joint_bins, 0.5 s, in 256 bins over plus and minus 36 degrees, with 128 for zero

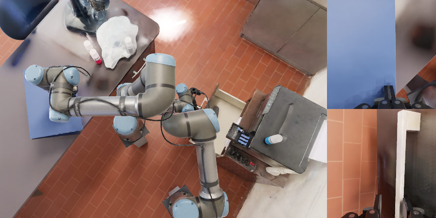R joints -25 -156 -88 -46 69 43, 452 154 356, 22 -45 -87, 38 -78 50, 31. L joints 55 -64 -121 -93 90 77, -138 525 870, 15 -6 -99, 91 -38 16, 0. Camera 32 -33 2105, 13 19 -97, 82 -57 0

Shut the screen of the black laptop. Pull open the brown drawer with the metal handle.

129 128 130 126 128 129 88 129 122 120 140 128 129 0
